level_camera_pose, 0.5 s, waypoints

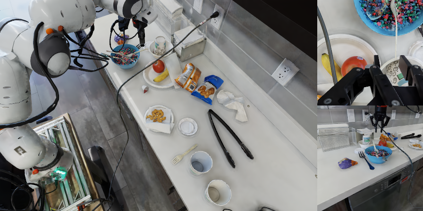R -90 709 819, -1 100 4, -13 -4 99, 36. Camera 880, 0 86 51, 100 0 0
R477677455499600504487496599036

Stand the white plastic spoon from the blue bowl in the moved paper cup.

R478682464500600500490500599036
